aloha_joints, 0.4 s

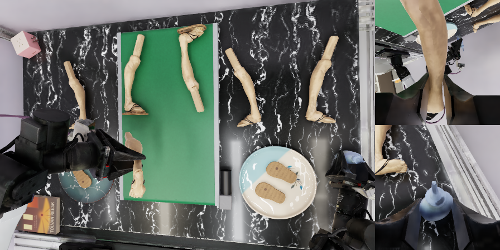R joints -36 108 23 69 -18 -5, 356 -494 42, 93 -27 -26, -28 -96 -1, 43. L joints -23 121 121 -75 32 -88, 370 21 222, 0 -57 -82, 88 -40 27, 20. Camera 453 -198 705, -1 20 -98, -1 -98 -20
[-0.404, 2.109, 2.112, -1.314, 0.566, -1.543, 0.23, -0.620, 1.893, 0.401, 1.208, -0.318, -0.088, 0.49]

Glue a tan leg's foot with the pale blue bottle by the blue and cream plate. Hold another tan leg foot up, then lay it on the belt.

[-0.404, 2.109, 2.112, -1.314, 0.566, -1.543, 0.00, -0.624, 1.877, 0.394, 1.200, -0.323, -0.090, 0.86]
